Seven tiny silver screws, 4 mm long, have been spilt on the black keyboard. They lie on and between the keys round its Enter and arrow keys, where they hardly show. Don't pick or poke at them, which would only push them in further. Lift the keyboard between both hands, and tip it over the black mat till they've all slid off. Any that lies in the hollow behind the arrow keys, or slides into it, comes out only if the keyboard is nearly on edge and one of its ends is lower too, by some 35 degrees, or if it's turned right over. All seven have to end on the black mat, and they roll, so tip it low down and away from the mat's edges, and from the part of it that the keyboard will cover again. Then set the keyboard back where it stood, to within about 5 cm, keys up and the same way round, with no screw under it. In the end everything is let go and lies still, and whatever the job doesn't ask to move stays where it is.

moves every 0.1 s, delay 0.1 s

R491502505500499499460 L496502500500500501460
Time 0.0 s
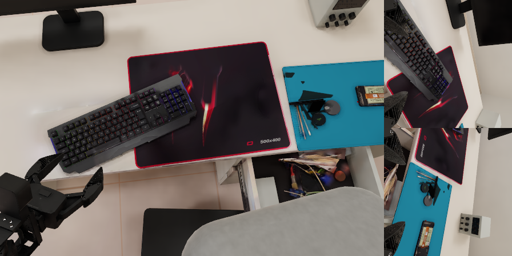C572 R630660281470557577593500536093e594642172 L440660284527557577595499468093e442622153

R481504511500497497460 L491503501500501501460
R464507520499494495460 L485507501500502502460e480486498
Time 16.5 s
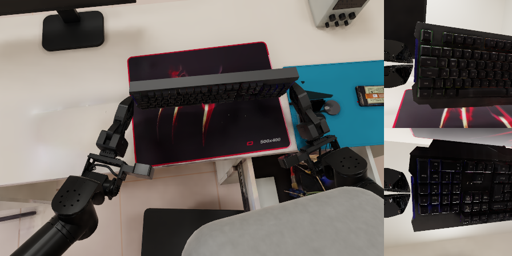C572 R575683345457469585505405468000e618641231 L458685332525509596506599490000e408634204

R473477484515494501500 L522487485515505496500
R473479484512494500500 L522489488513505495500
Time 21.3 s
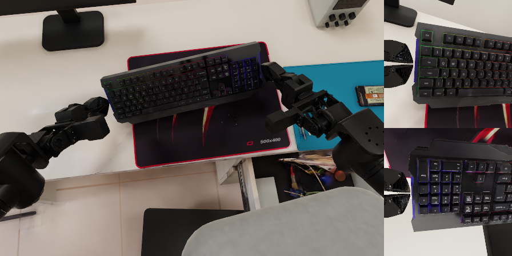C572 R551681357455545577485411543000e625634234 L437692330530570565526559424000e392610213

R427513485482489501500e463515527 L478501479484499495500
R426512483483489501500 L477502478485499494500
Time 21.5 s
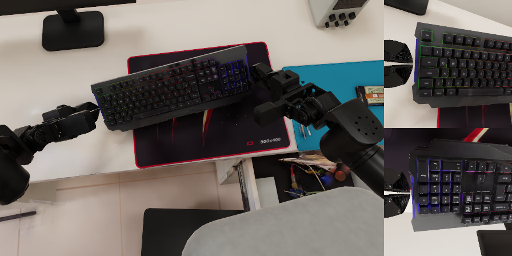C572 R543686356454556569482418555000e619636240 L430694325529578555530548417000e390605214

R427511483483490500500 L479501477485499494500
R428513480483490500500 L478502477486498493500
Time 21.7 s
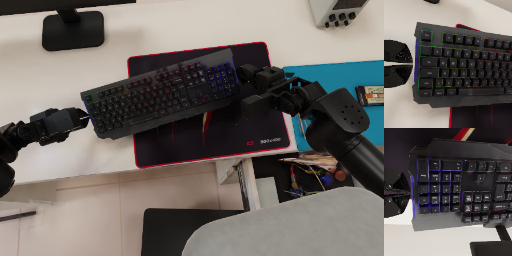C572 R534689356453565560478426564000e613637246 L422696319530584546533536413000e389602214

R429512479484489500500 L479502479487498493500
R431511478485490499500 L481502480488498493500
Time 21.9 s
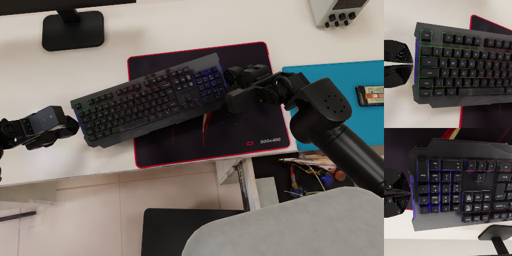C572 R525693354453573550475435572000e605637252 L415699313530588536537524410000e388600213

R433509478486490499500 L483501482489499493500
R437508478486490500500 L486502484490499492500
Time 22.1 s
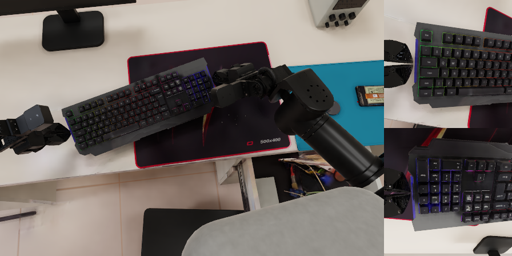C572 R517697353454579540471444577000e598637257 L408701307532591527540513409000e388599214

R441508478487491500500 L488502487491498492500
R446509479487492499500 L493505491491499492500
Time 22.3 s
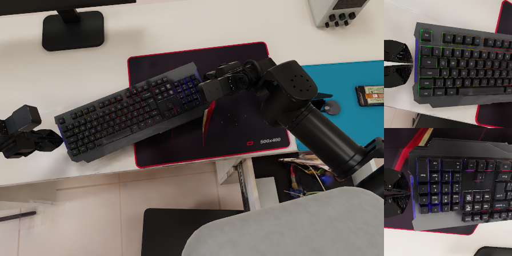C572 R510700351455584531467452581000e590635262 L403703302534592520543503410000e388598216

R450510480487492499500 L496507494491500492500
R458508483490493500500 L502507500495500492500
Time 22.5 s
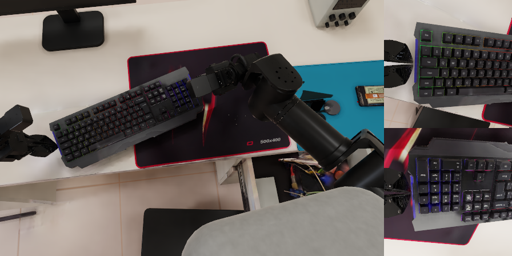C572 R504704350457588522464461585000e583633266 L399706298537592512544494411000e388600218

R464506485493494501500 L507508506498500493500
R470505486496495502500 L512506509500501494500
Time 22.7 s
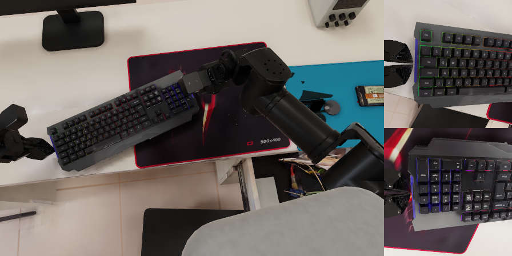C572 R501707349459590517462466586000e577630269 L396709296539592507545488412000e390604219

R473502487498496503500e490493505 L515503511503501496500
R474501487499496504500e494495504 L516502511504501496500
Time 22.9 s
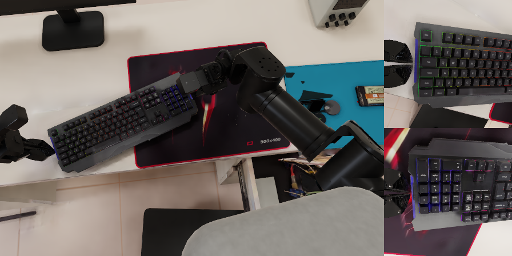C572 R500709349460590515462468587000e574629270 L395711296539592506546486412000e391608220

R475501486499495504500 L517502510503502495500
R476500486499495504500 L517501509502502495500
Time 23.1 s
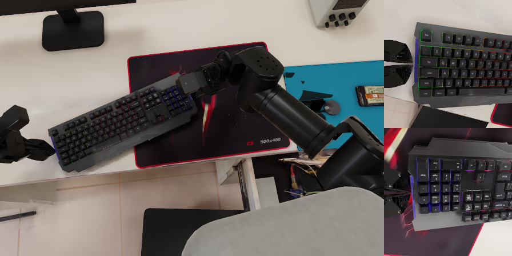C572 R500711349460590515462468587000e574628271 L395713296539592506546487412000e392609220

R475498486499496504500 L516499509503501496500
R474496486499496504500 L516497509503501496500
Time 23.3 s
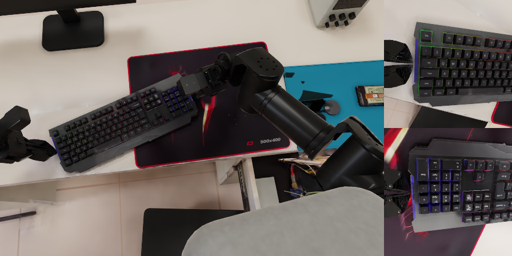C572 R501712349460590515462468587000e574628271 L396714296540592506545486412000e392610221

R474495485499495504500 L516496508503501496500
R474495485499495504500 L516496508503502496500
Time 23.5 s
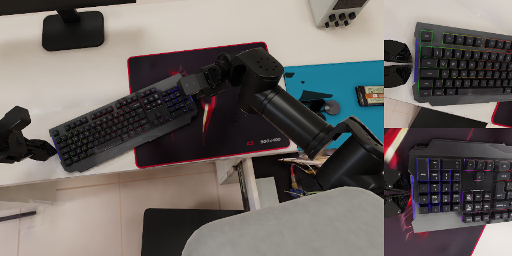C572 R501712349460590516462468587000e574628271 L396714296540592506546486412000e392611221

R474495486499495504500 L516495508502502496500
R474495486498496504500 L516495508502502496500
